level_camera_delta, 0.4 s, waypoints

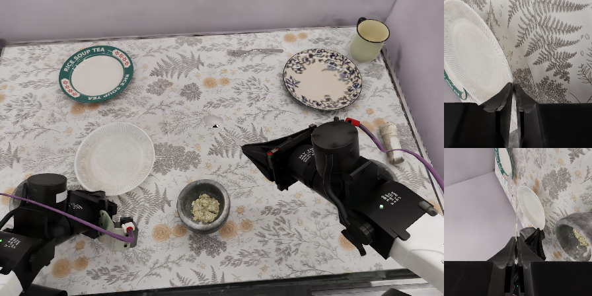R 53 533 285, -50 49 71, 23 87 -43, 2. L -257 691 252, 38 73 56, -18 65 -74, 5. Camera 746, 0 88 47, 100 0 0

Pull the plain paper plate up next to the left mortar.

R500500500500500500498 L496515487493499501495
